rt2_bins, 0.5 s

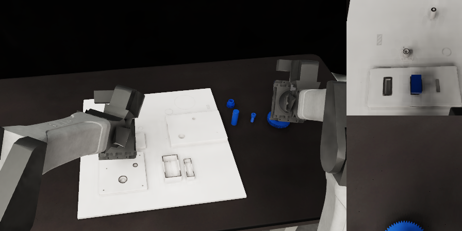R 480 -388 36, 73 -21 -65, -27 -96 0, 29. L 416 56 35, 64 5 -77, -3 -100 -9, 32. Camera -121 10 706, 69 -12 -71, -16 -99 0

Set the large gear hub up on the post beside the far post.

0 128 128 134 128 128 128 255 118 128 131 128 127 128 145
